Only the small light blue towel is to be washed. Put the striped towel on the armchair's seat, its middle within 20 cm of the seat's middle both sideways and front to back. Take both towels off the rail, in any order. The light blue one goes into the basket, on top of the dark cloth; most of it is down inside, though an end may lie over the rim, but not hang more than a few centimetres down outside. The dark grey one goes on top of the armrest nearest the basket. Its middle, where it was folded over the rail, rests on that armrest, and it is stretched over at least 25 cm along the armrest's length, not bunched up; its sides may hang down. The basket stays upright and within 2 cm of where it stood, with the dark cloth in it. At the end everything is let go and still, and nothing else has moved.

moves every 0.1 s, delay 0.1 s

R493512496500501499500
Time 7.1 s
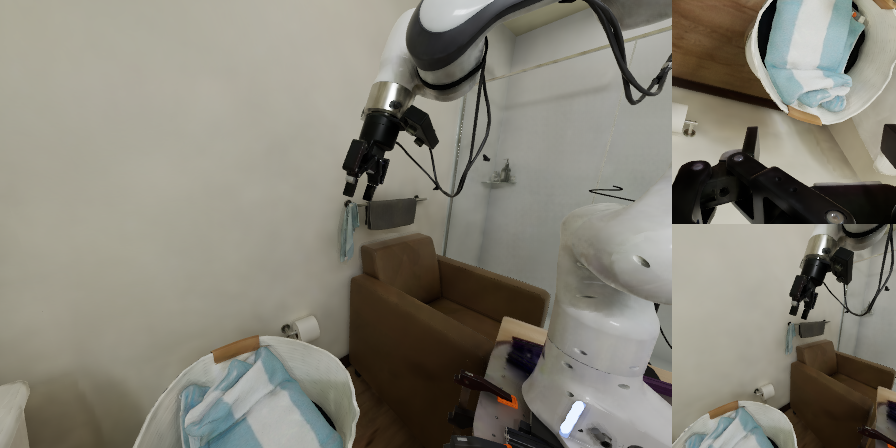C513 R509512367473596497448482417088e633445311

R486524493500502497500
R478535490500503496500
R472541488500504496500
R470543488500504496500
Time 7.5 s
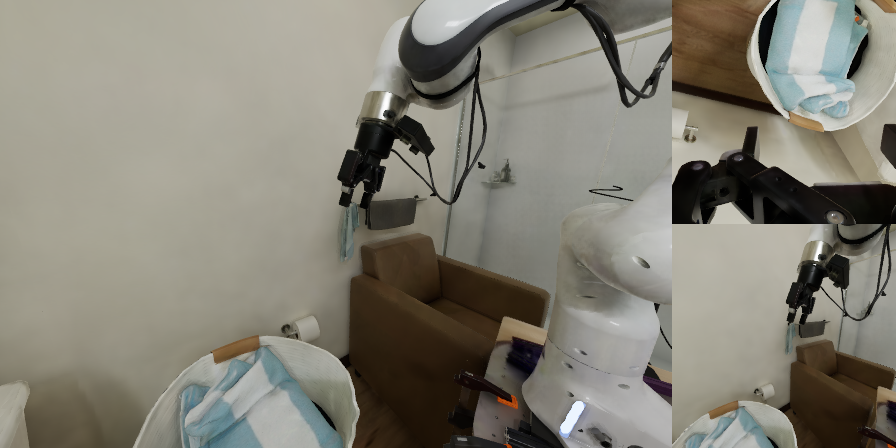C513 R505520365476597497446484417088e629444313

R476533491500504497500
R476532491500504497500
R475532491500505497500
R473536490500505497500
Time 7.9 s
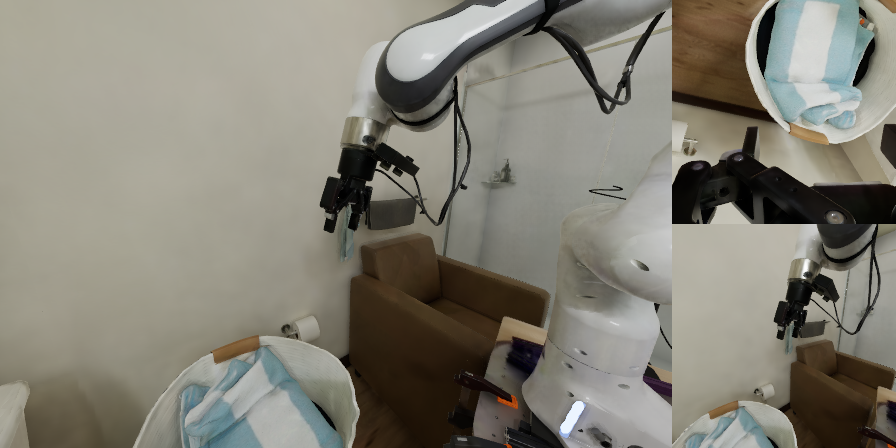C513 R499531361480598497443486419088e620441316

R477529492501504498500
R476531493501504497500
R475532493501504497500
R472535493502504496500
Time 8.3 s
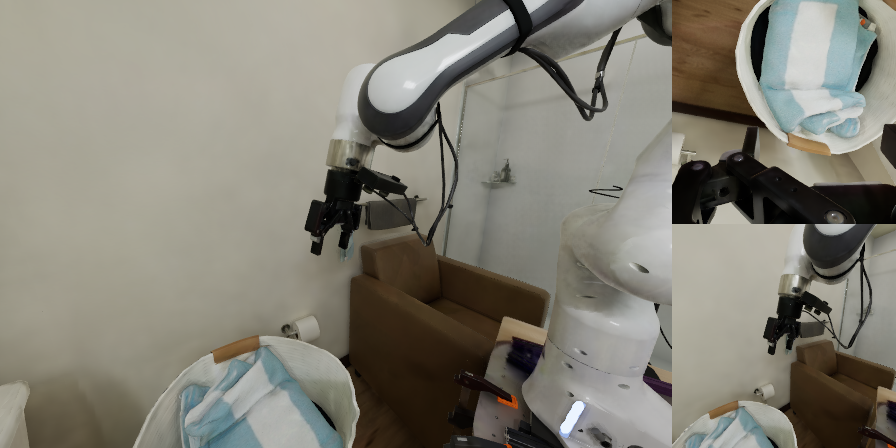C513 R494542358483598497440487421088e612440320

R474528495501504497500
R472529495501504496500
R470531495501504496500
R468534494501504496500
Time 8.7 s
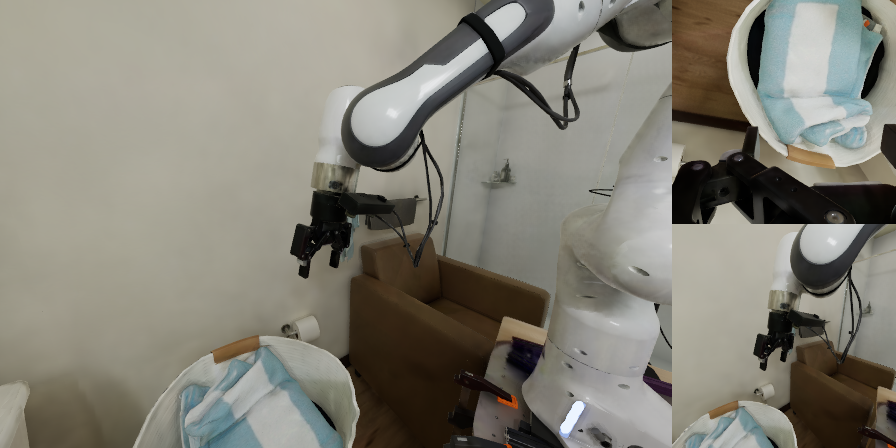C513 R488552355487599498438490422088e602440325

R472529495501504497500
R471530495501504497500
R470532495501504497500
R467535493501504497500
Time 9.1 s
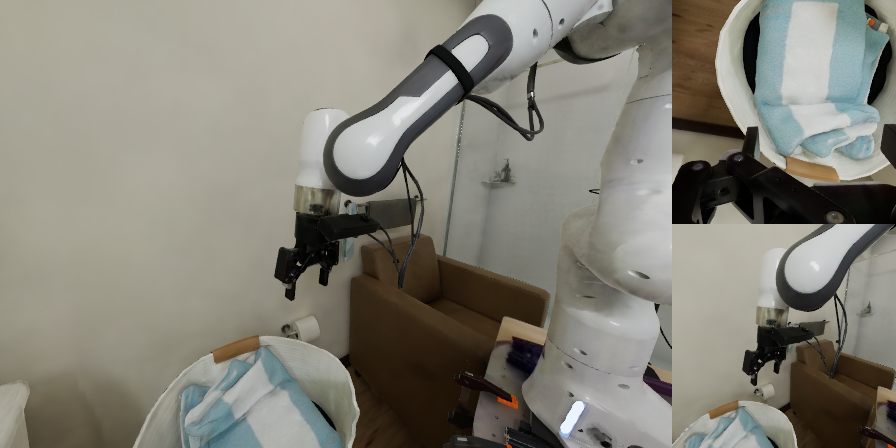C513 R482562352491600499435494424088e591441331

R471529494500504497500
R470532494500504497500
R470534493500504497500
R468538491500504497500
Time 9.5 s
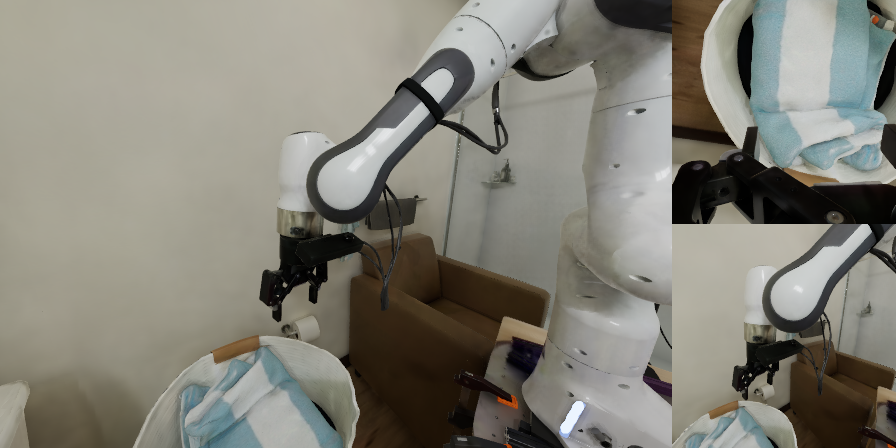C513 R477572350495600499433496426088e581445337

R472531491500503498500
R473534493500503498500
R475536495501504498500
R475541496501504497500
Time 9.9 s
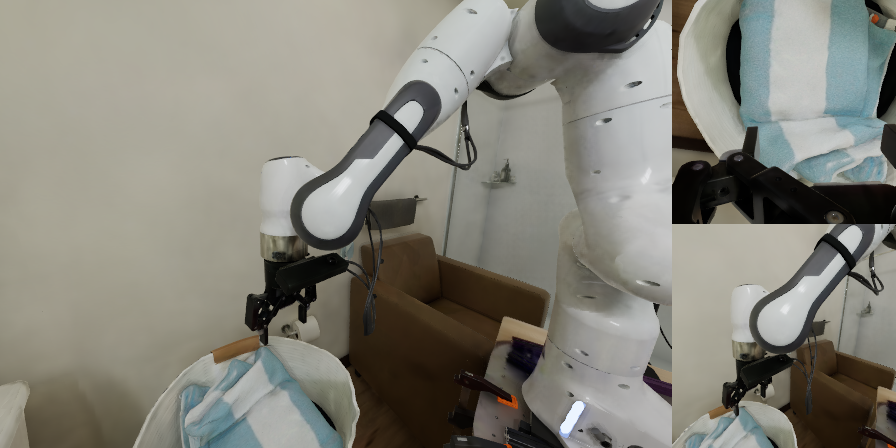C513 R471582347498600499431498428088e570450342

R479533497501503498500
R480536499
R482538500
R483543501502502501500
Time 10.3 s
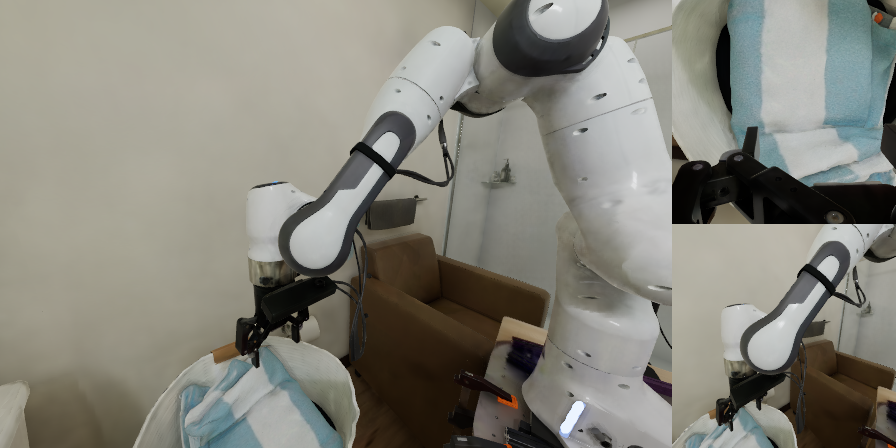C513 R468593345501600498430499429088e562456345

R485534501
R487537501
R488539503
R489542503
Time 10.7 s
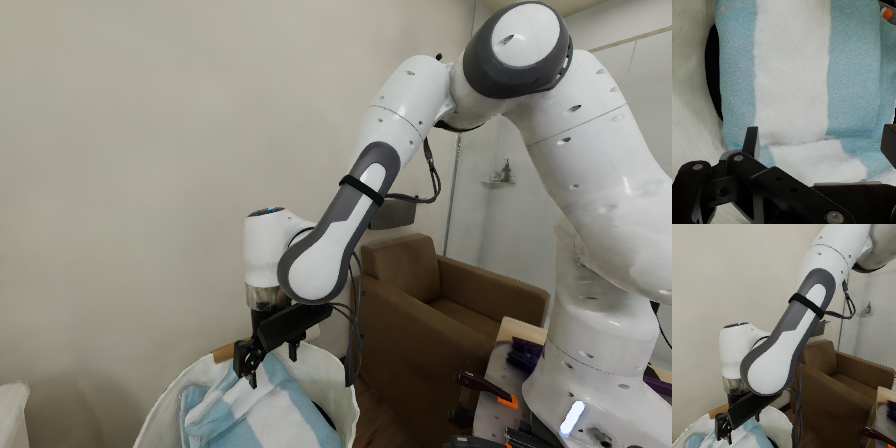C513 R467605345501600498429499429088e554462347

R490537503
R490534503
R490529503
R490524504
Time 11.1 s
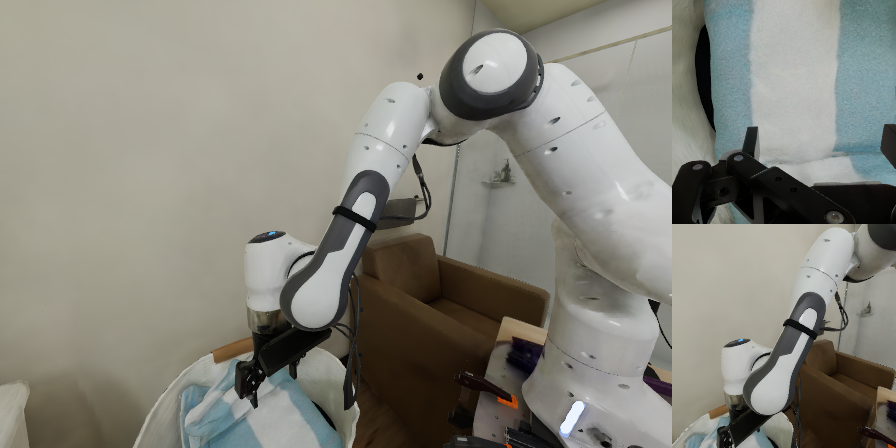C513 R467616345501600498429499429088e549468348

R490521504
R491517504
R491514504503501501500
R491512503503501501500
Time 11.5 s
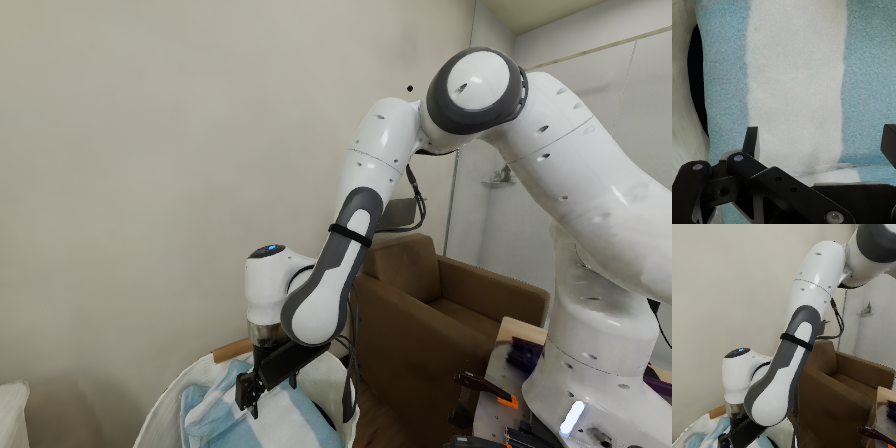C513 R466622345501600498429499429088e546472349

R491510503
R492510503
R492510504
R493508504
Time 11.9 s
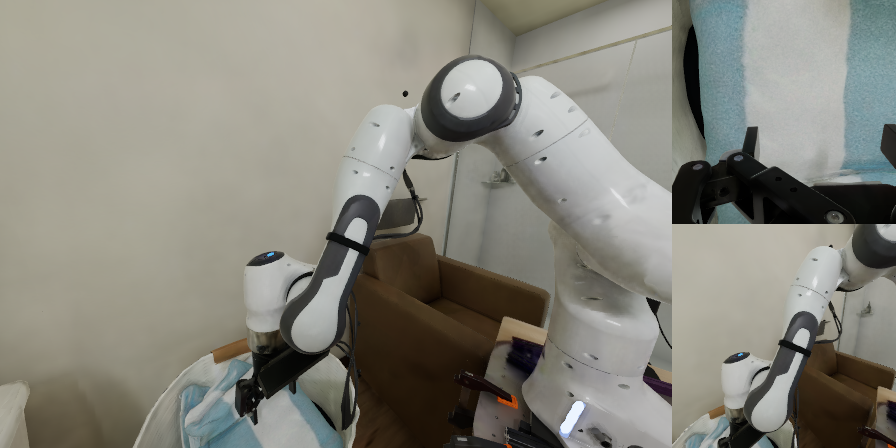C513 R466625345502600498429500430088e544474348

R492505504
R492502504
R492501504
R493500504
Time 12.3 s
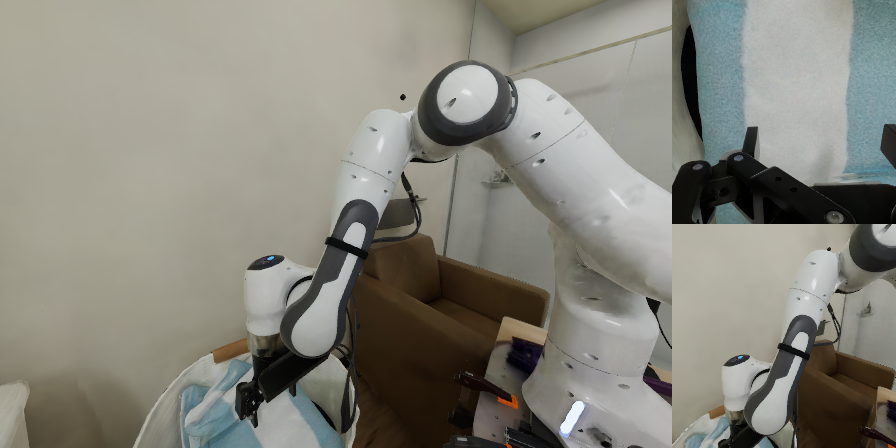C513 R466626345502600498429500430088e543475348

R494500504
R495500502
R496501501
R498501501
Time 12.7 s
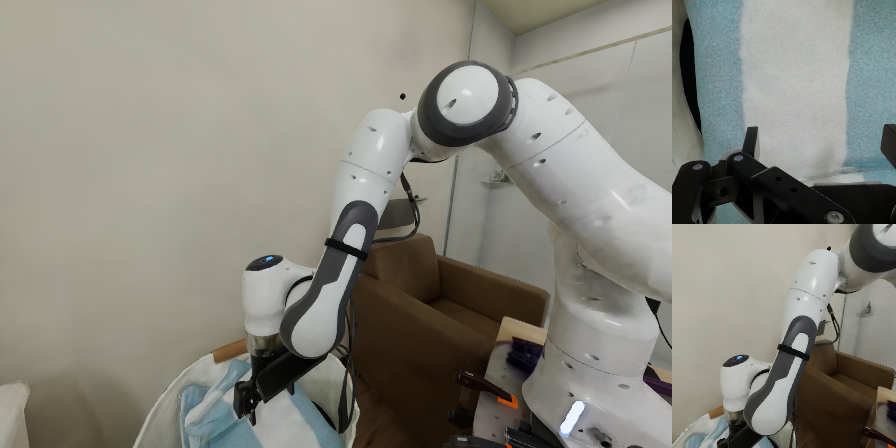C513 R464626345501600500429500430088e543476348

hold
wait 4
R498507498
R496515497
R493528495
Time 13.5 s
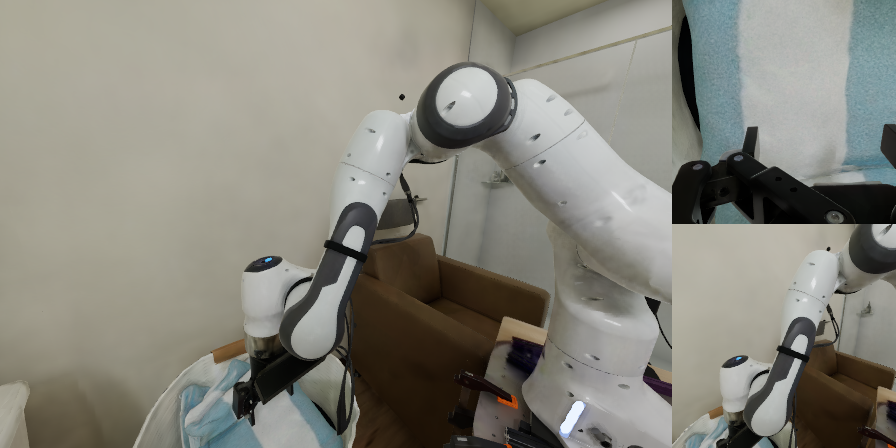C513 R464627346500600500429500430088e542478347

R490538494
R492541495
R495540496
R497527498
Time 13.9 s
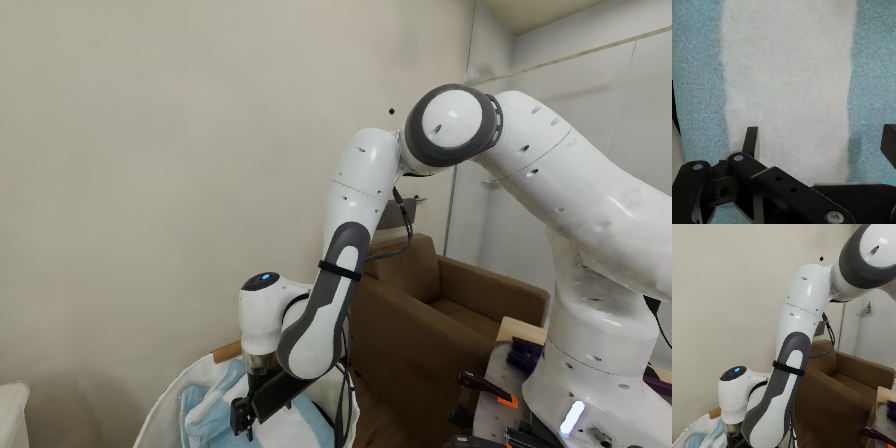C513 R463638344501600500429500430088e538484347

R497515500
R496504501500500501460
R496499501500500501460
R497498501500500501460
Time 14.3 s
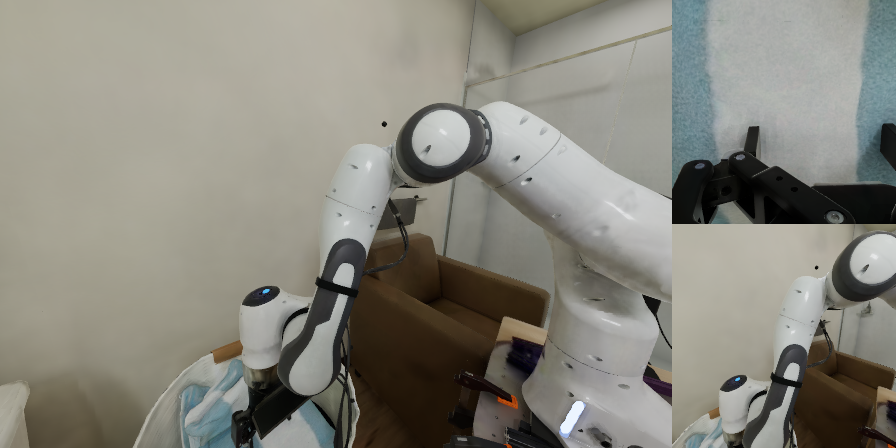C513 R462641344500600500429500430077e536488347

R499500501500500500460
R501503500500500500460
R502504500500500500460
R503506500500500499460
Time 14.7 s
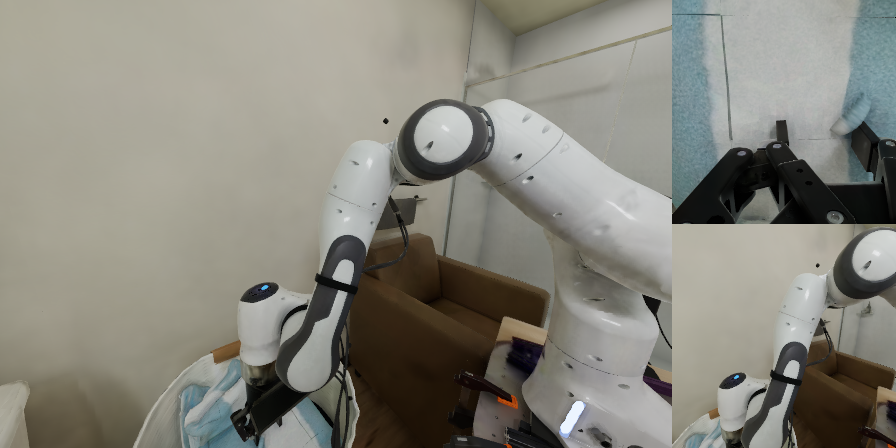C513 R461640343499600500428500430041e536487346

R505508502500500499460
R506508504500500498469
R506508503500500498478
R507508503499499498485
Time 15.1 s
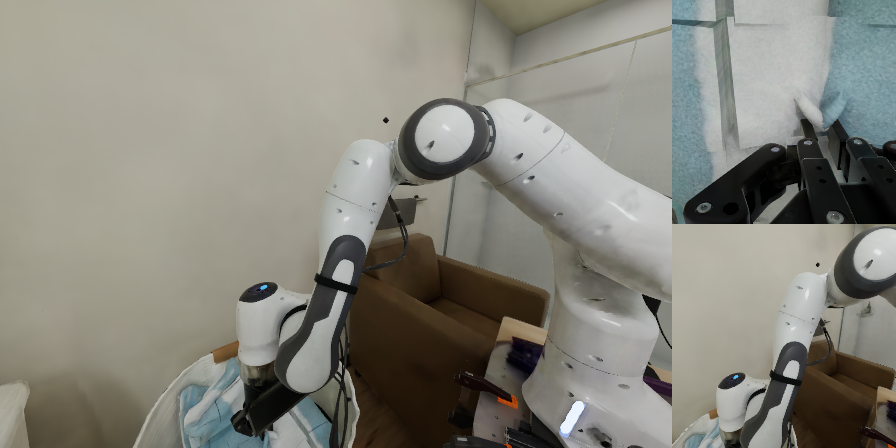C513 R460640343499600500428499430015e536487346

R506508502499499498485
R506507502499499498485
R506507502
R506507502
R506507502
R506507502
R505500503
R504493503
R503481503
R502469503
R502447503
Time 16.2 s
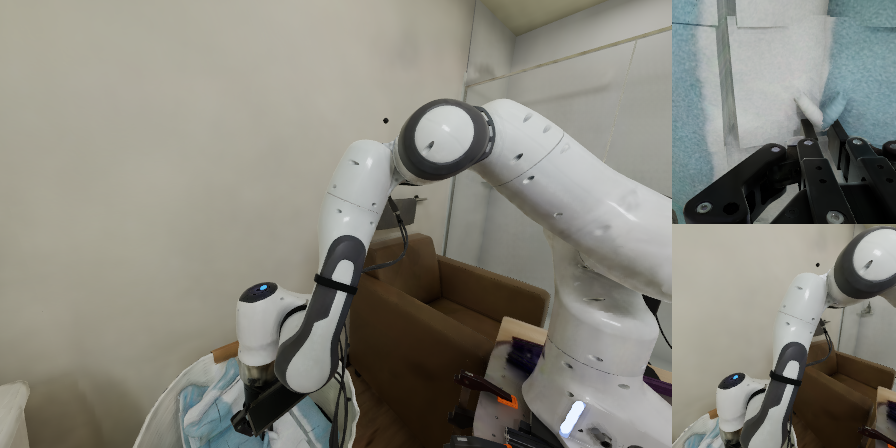C513 R460639344499600501428500430015e537485346

R503428501
R505412500
R511428498
R512424499
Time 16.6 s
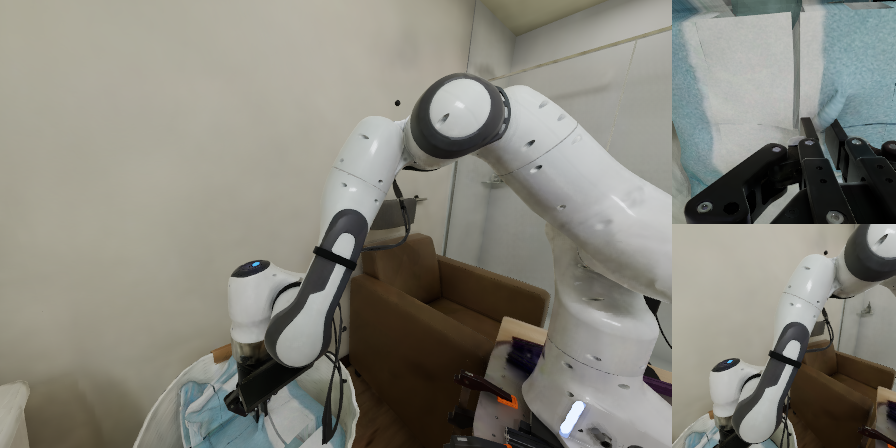C513 R458623344500600501428500431014e542477346

R512419502
R511410503
R510425504
R511421504
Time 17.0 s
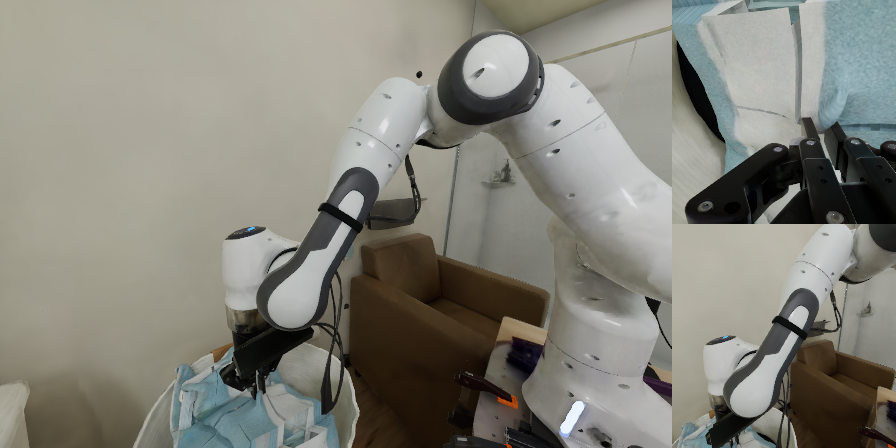C513 R458605343501600501427501432013e550467345

R511419503499497501490
R510413502499497501490
R509430500499496501490
R511428498498496500490
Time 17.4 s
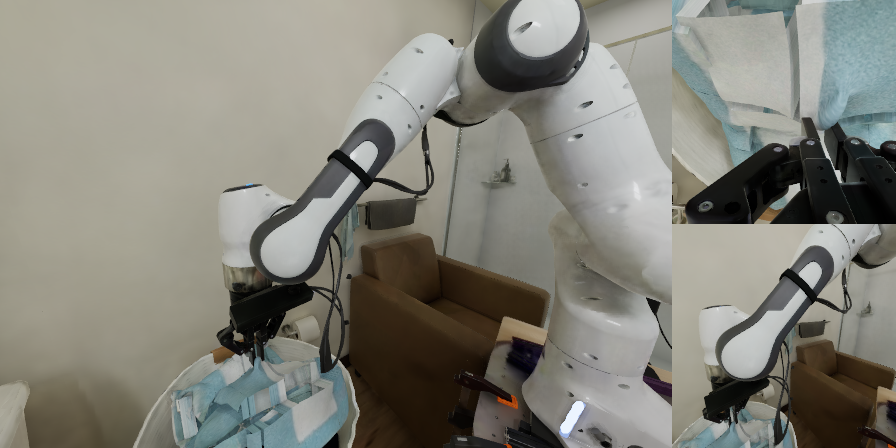C513 R457586345499600502427501432013e559458342

R513427494497497499490
R514419493497497499490
R516413497497497499490
R518410500497497499490
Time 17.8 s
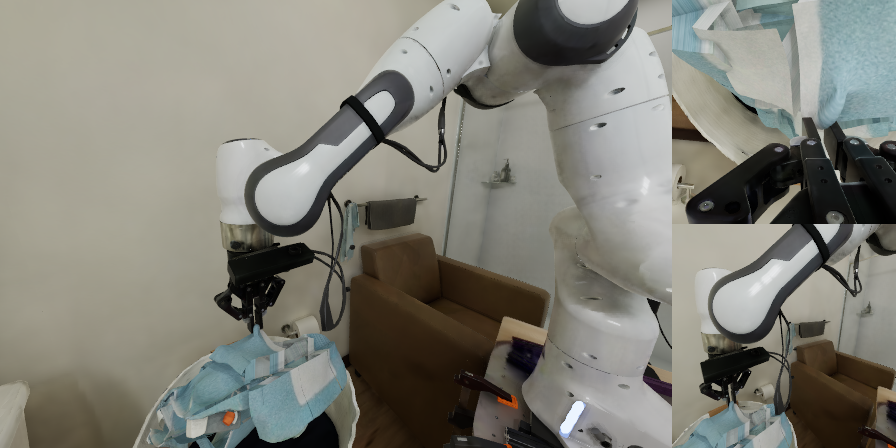C513 R458568346499600503427501432012e568451339

R528416508496497499490
R535422513496497499490
R544429519496496499490
R549433524497496499490
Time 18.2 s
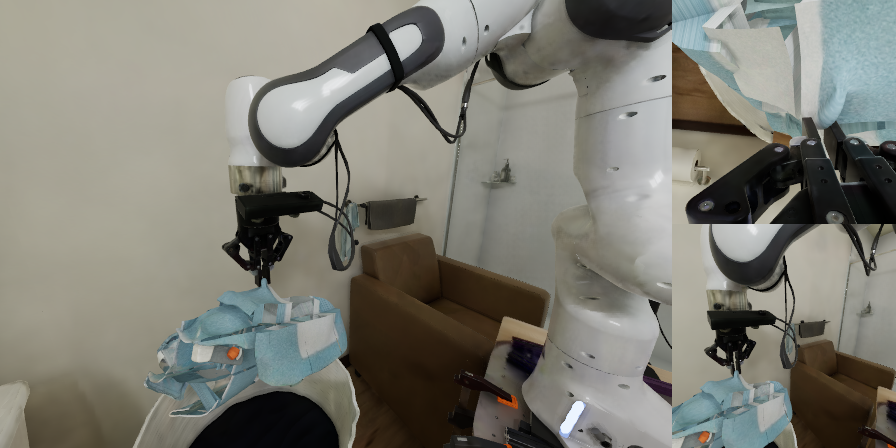C513 R464546352500600503427502432012e579445336

R541452515497496499490
R531470504497497500490
R521485492496496500490
R515494487496496500490
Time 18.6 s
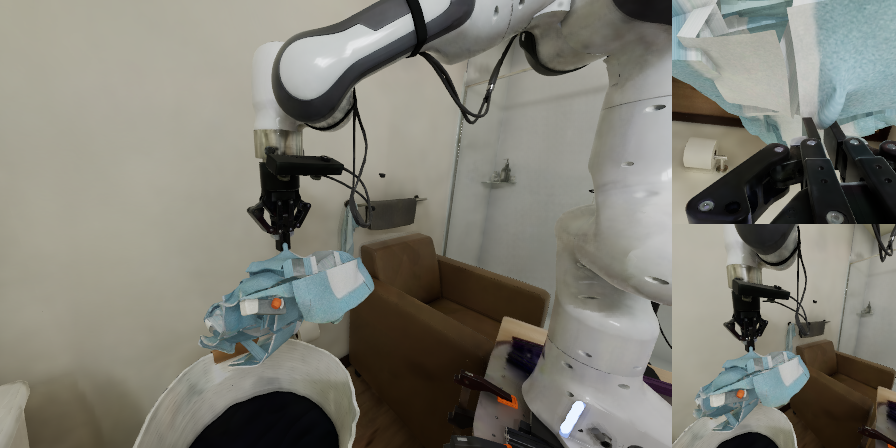C513 R471535359500600504427502432012e587442334

R512495487496496499490
R510493488496497500490
R508491491497497500490
R507492494
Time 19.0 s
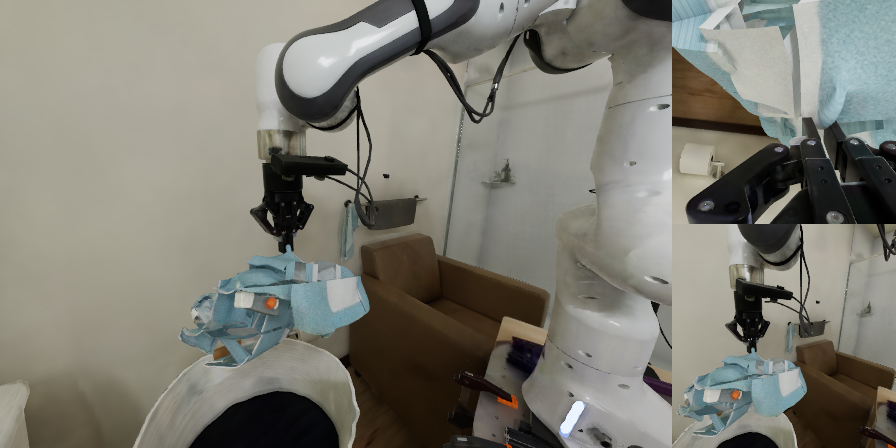C513 R473535356500600500428500431012e589442333

R505495497
R503499499
hold
R499502502
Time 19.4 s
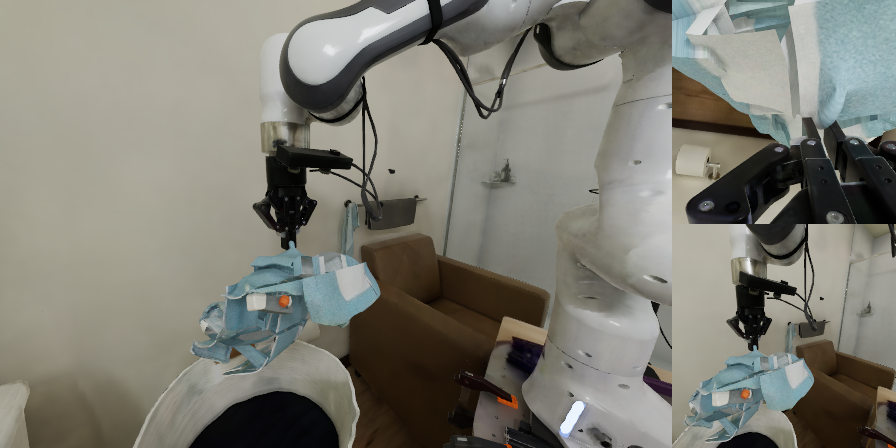C513 R475533355500600500429500429012e591441332

R498502502
R497501501
R497501500
R497501499
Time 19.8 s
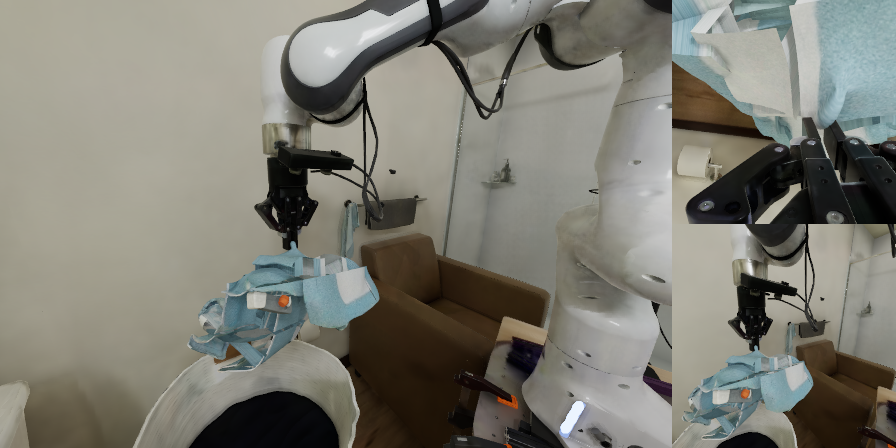C513 R475534356500600500429500430012e591441332

R497501500
R497501500
R497501501
R497500501
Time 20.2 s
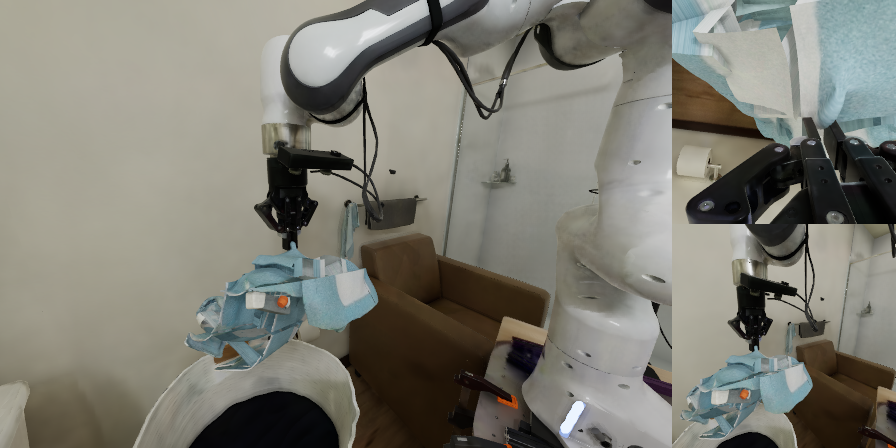C513 R475534355501600500429500430012e591441332

R497500501
R497499501
R497499500
R497498500
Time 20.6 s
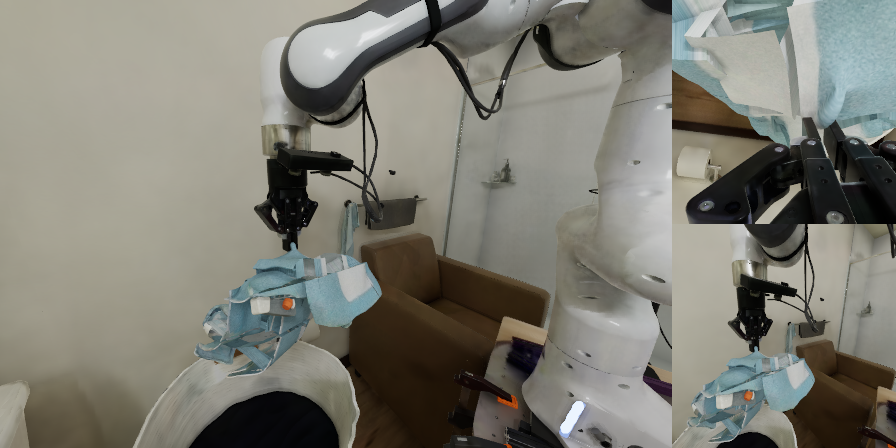C513 R475534355501600500429500430012e590441332

R497499500
R498499500
hold
hold
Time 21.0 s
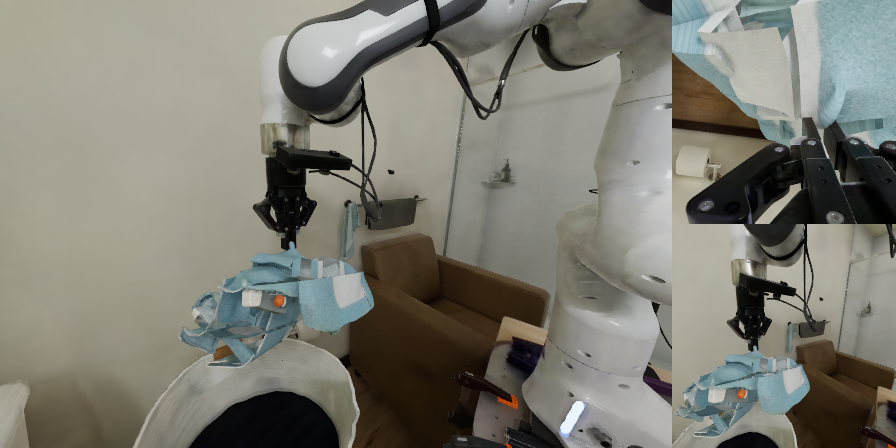C513 R474534356500600500429500430011e590441332

hold
hold
hold
hold
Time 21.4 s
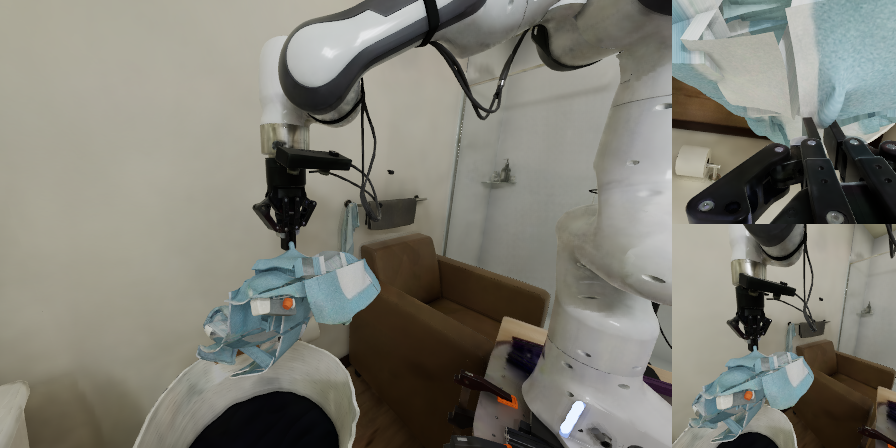C513 R474534356500600500429500430011e590441332

hold
hold
hold
hold
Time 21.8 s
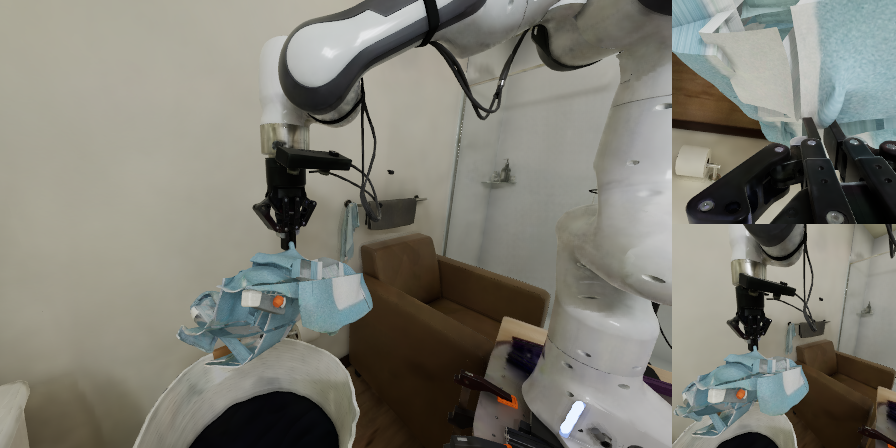C513 R474534356500600500429500430011e590441332

hold
hold
hold
hold
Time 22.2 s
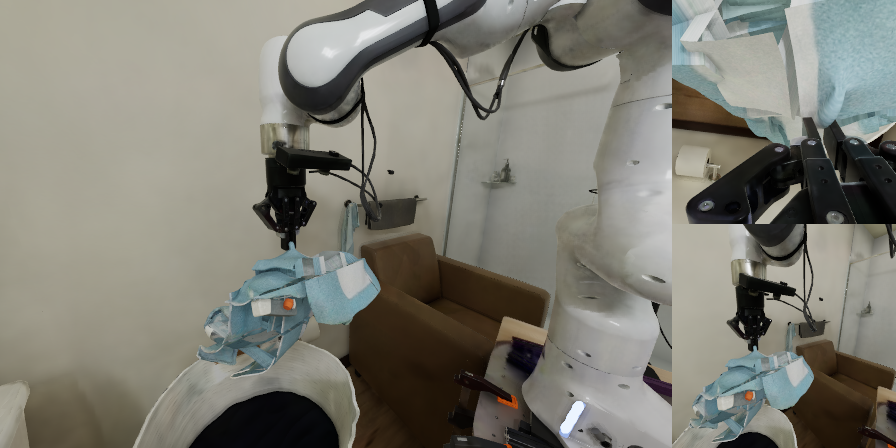C513 R474534356500600500429500430011e590441332

hold
hold
hold
hold
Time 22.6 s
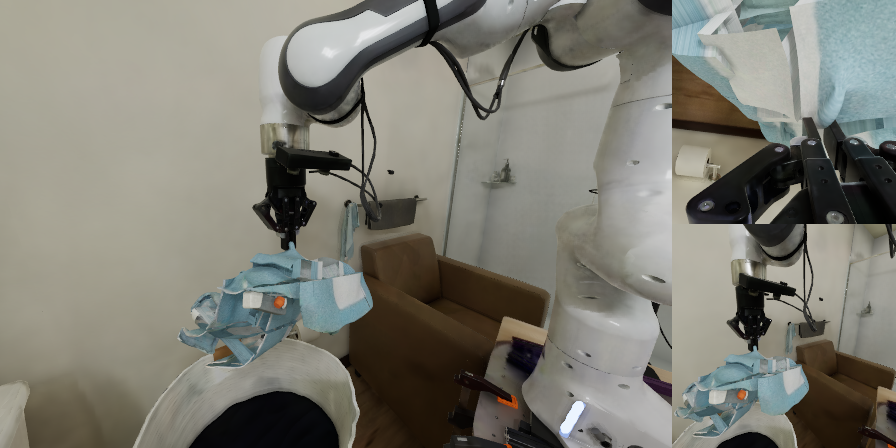C513 R474534356500600500429500430011e590441332

hold
hold
hold
hold
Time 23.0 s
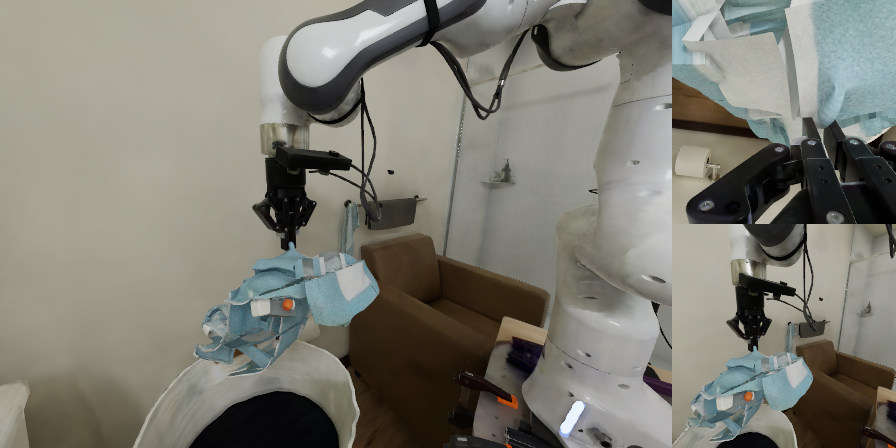C513 R474534355500600500429500430011e590441332

hold
hold
hold
hold
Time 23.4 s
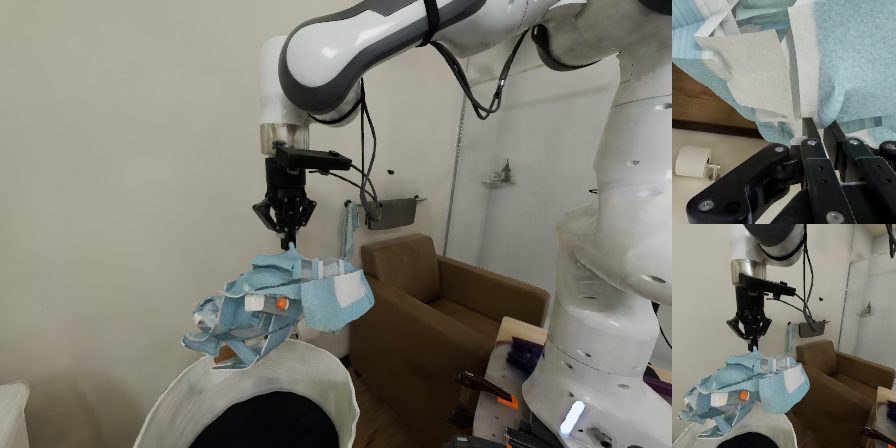C513 R474534355500600500429500430011e590441332

hold
hold
hold
hold
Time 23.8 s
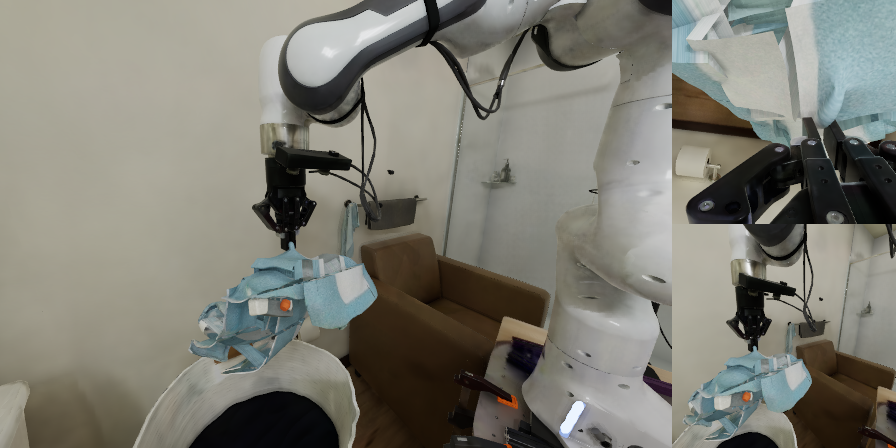C513 R474534355500600500429500430011e590441332

hold
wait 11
R513502517500501500490
R525503533500503500490
R545506557501505501490
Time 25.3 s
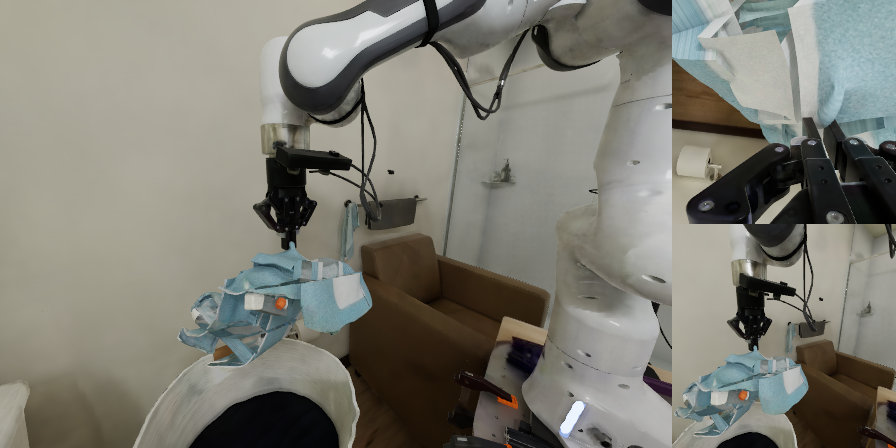C513 R475534358500600500427500431011e591441332

R561508574501505501490
R571509583501504502490
R575509584501504502490
R575510581501504502490
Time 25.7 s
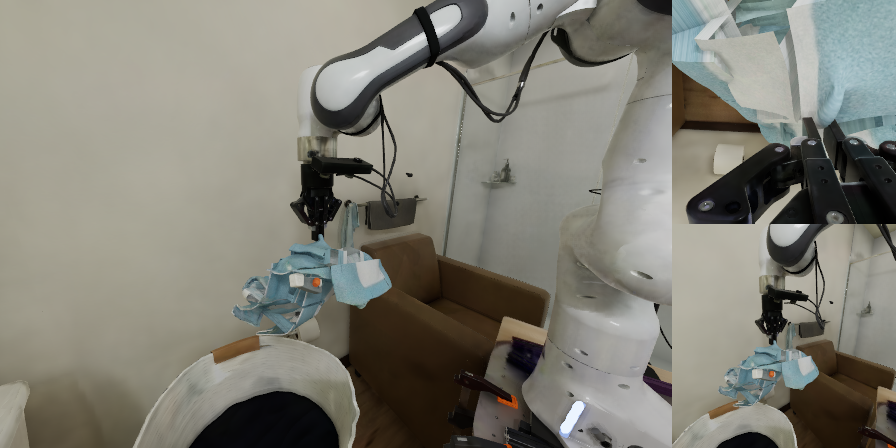C513 R493536384501600501422501438011e598440332

R574510578501504502490
R572511576501504502490
R572512577502504501490
R572513577502503501490
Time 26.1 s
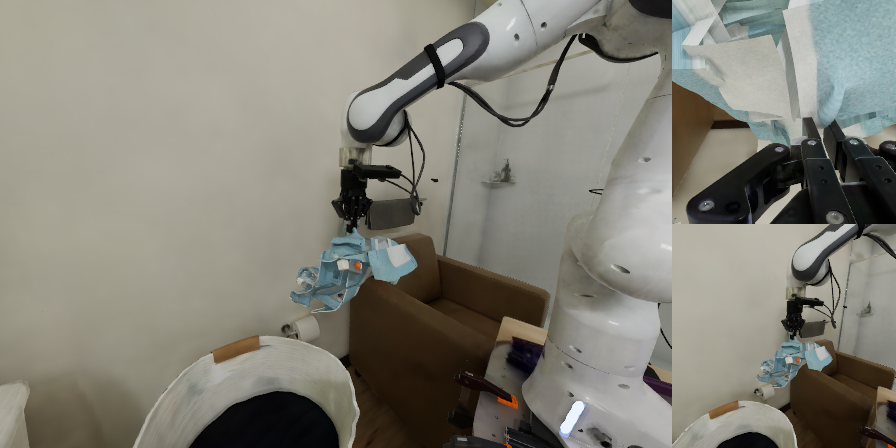C513 R515538410499600501417499445011e604439333

R572513577503503500490
R572515577502503500490
R572517577502503500490
R572519578502503499490
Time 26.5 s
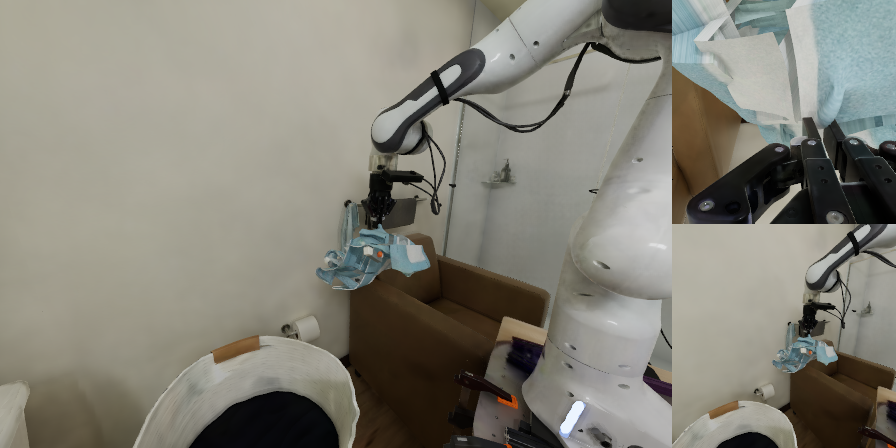C513 R538541433497600503413499452011e605440336

R572519579502503499490
R572519580502503499490
R571519581501503499490
R571521580501503499490
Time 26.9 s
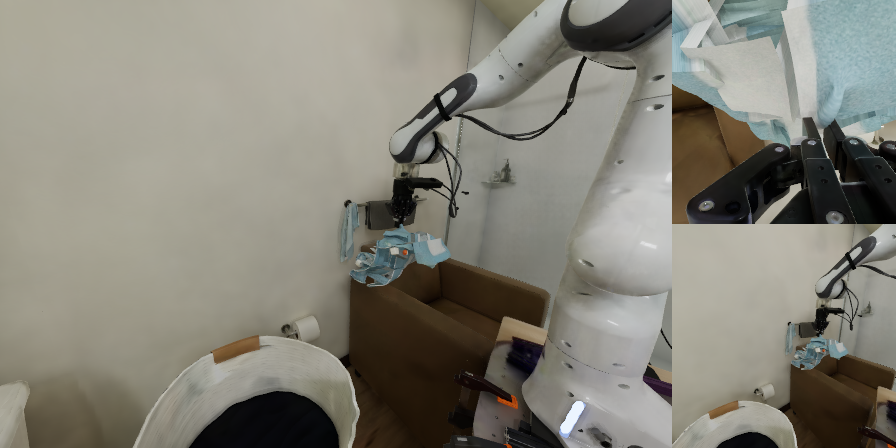C513 R563545455498600505409500458011e604441345

R570522580500504500490
R572524580500504500490
R573525580500504501490
R575526581501504501490
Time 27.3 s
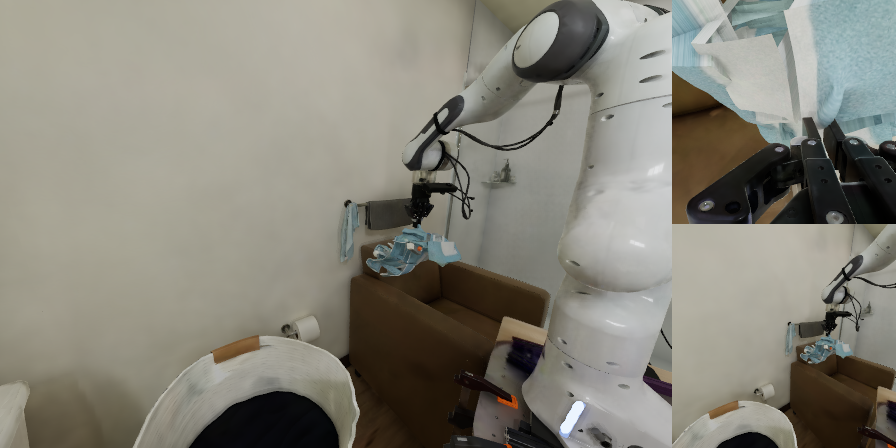C513 R587550476498600506406501465011e601445359

R576527581501503501490
R573532578500503500490
R570537574500503500490
R563546566499504501490
